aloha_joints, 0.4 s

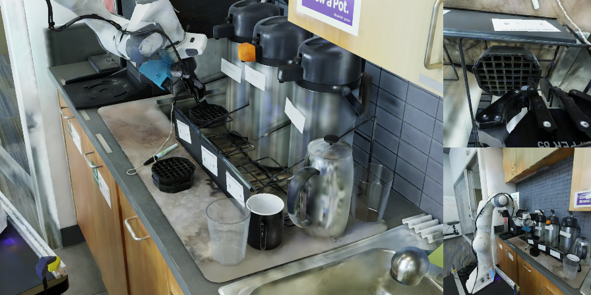R joints -31 10 22 -129 -11 162 9, 631 -97 278, 41 -6 -91, 17 98 1, 19. Camera -307 -1317 973, 56 67 -48, 77 -64 -1
[-0.545, 0.176, 0.381, -2.249, -0.188, 2.822, 0.151, 0.22]

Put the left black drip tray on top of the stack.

[-0.530, 0.183, 0.366, -2.253, -0.222, 2.828, 0.180, 0.00]
